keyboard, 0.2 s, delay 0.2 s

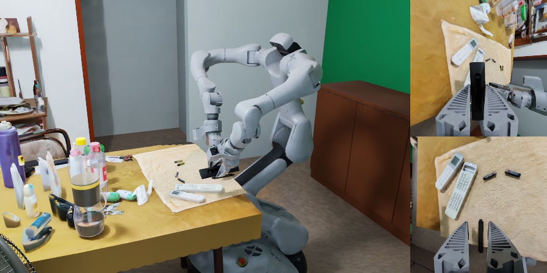R 41 781 1673, 3 95 -30, -37 29 88, 59. L 51 699 1502, -27 74 61, -30 -67 68, 42. Camera 827, 0 34 94, 100 0 0

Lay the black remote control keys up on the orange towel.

R> a3 r15 w13 k12 l5 L> a3 r1 w17 i4 j2 x4
